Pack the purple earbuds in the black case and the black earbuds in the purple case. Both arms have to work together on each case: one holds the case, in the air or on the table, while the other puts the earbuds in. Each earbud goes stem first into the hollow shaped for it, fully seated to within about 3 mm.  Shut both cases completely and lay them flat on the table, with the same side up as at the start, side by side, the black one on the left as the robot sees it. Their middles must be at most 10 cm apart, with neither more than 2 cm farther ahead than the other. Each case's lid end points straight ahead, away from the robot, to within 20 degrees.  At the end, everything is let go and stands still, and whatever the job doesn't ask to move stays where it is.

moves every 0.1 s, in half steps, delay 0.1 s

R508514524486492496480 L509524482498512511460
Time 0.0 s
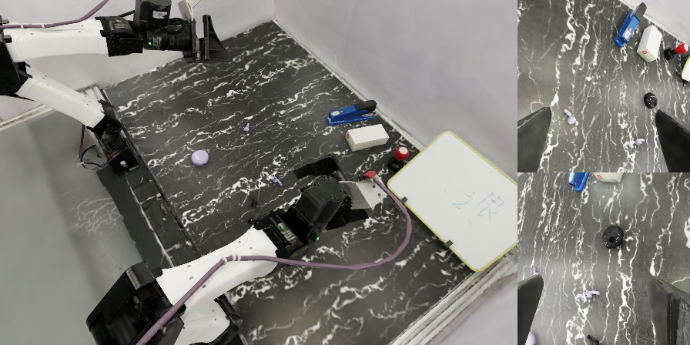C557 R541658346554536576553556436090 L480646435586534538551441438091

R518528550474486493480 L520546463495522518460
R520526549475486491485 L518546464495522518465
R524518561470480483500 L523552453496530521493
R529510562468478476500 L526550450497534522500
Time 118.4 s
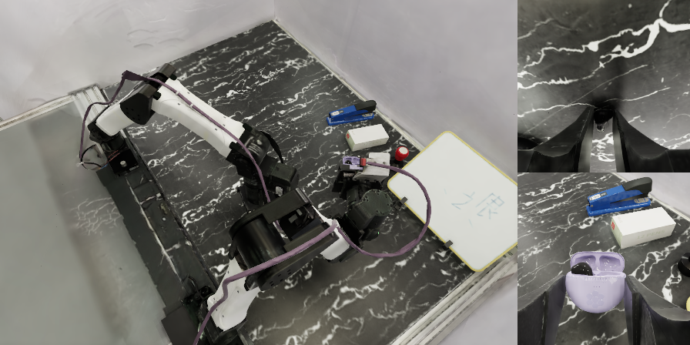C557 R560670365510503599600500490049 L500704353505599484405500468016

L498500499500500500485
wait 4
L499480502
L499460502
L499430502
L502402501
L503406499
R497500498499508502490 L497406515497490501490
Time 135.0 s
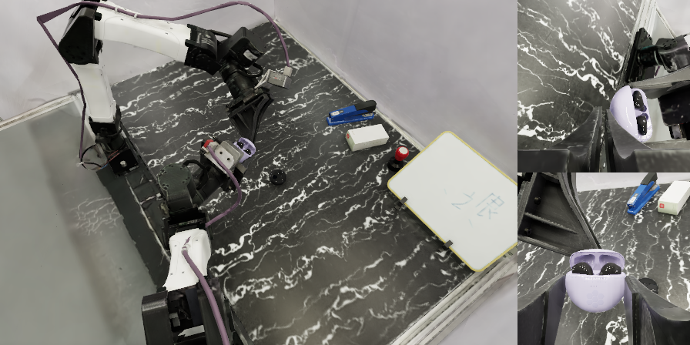C557 R493651363565497576574526438049 L499654368546540421463427442002

L501464477
L504464483
L509472494
L511480498
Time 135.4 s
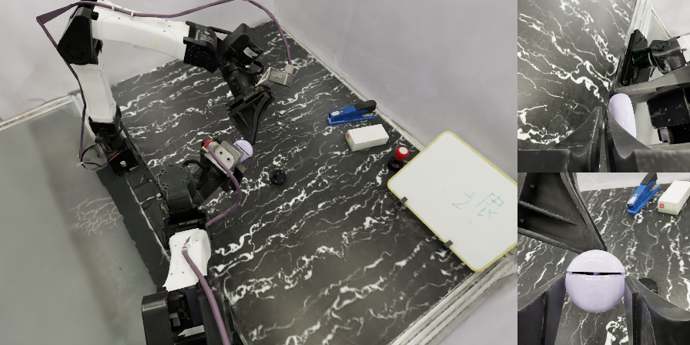C557 R493651363565497576574526438049 L500651366546539420462428443002

L510488499
L512496500498502506500
L514506504498502506500
L516510508500502507500
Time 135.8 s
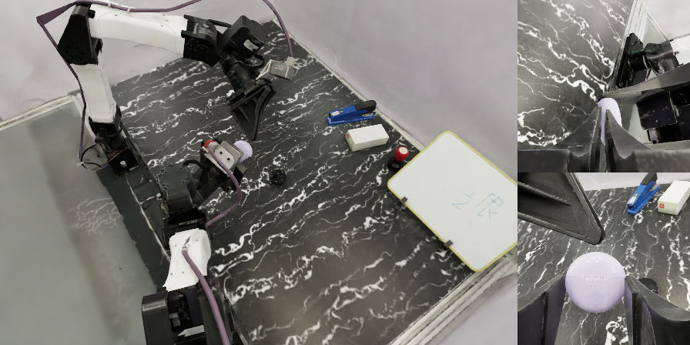C557 R493651363565497576574526438049 L501646366546538420460428443002

L520514510500502507500
L516516508500502507500
L512518503500502507500
L509518501500502507500
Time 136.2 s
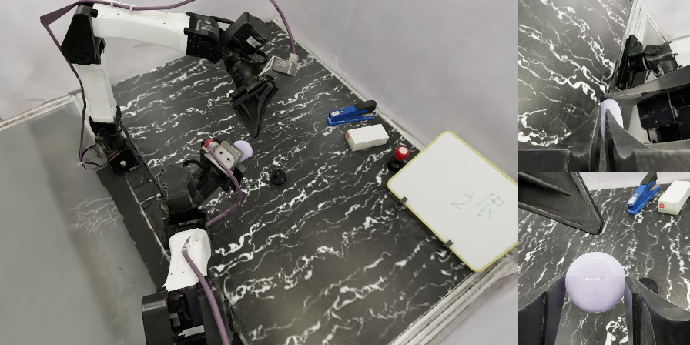C557 R493651363565497576574526438049 L502646367546538420460428443002

L510516499500502507500
L510516499500502507500
L512516500501502506500
L509518501
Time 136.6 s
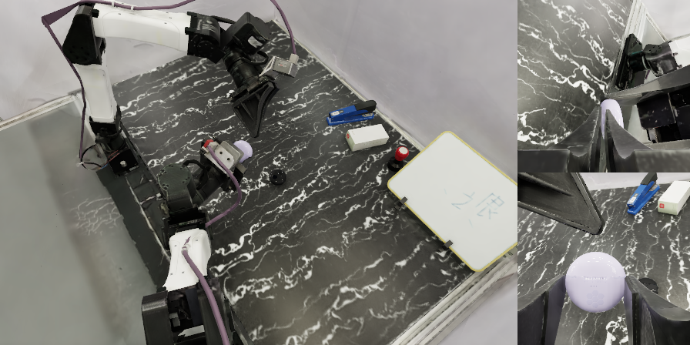C557 R493651363565497576574526438049 L502646368545538419461427444002

L503512499
hold
hold
L500496500
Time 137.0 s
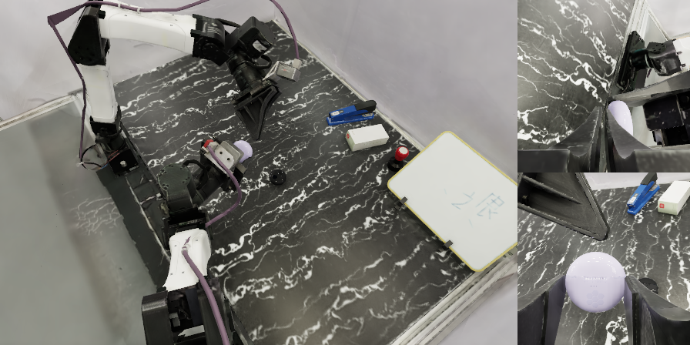C557 R493651363565497576574526438049 L503648368544540419462427443002

hold
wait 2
L516488515
L532478531
R521524501489504502490 L535476537501502503540
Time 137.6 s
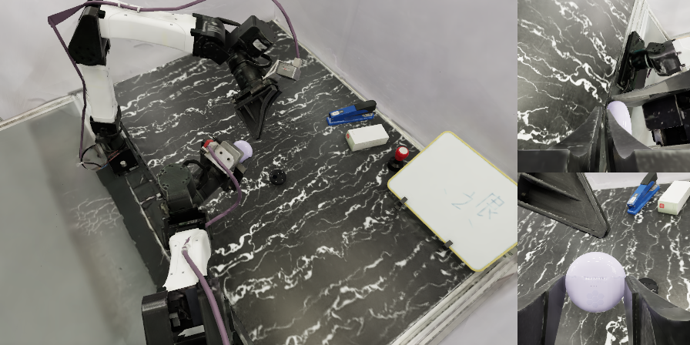C557 R493651363565497576574526438049 L504647368544539419461427443002

R540548505480506506490 L524488537500504507540
R550564504472508506490 L504502527498508513540
R563574505465508513490 L487510516498508513530
R564580508459506519490 L481510511498506511525
